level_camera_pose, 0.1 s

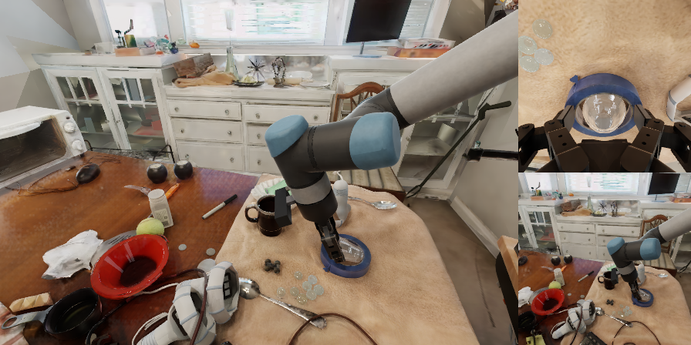R 166 403 358, 43 90 -2, 7 -1 100, 70. Camera 451, 0 52 85, 100 1 0
R542601340543590498507499600070

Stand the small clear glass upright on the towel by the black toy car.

R542602340543590497507500600030
